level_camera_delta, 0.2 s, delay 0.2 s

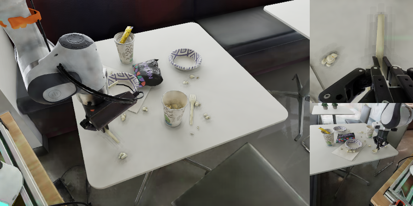R -170 606 414, 1 100 1, -69 1 -72, 11. Camera 637, 0 75 66, 100 0 0

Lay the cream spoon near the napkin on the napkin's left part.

R492476496499500501489
